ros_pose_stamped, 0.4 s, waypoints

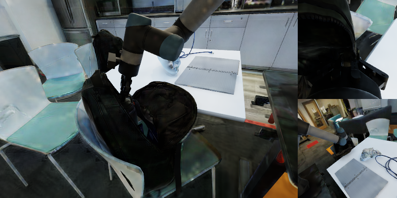R 721 148 43, 29 22 -93, 61 -79 0, 21. Camera 381 532 369, 40 -71 -57, -89 -44 -8
pose: {position: {x: 0.7209, y: 0.1483, z: 0.0433}, orientation: {x: -0.930, y: -0.317, z: -0.173, w: 0.058}}
gripper: {position: 0.0209}

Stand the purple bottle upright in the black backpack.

pose: {position: {x: 0.7262, y: 0.1465, z: 0.0153}, orientation: {x: -0.931, y: -0.318, z: -0.171, w: 0.059}}
gripper: {position: 0.0000}
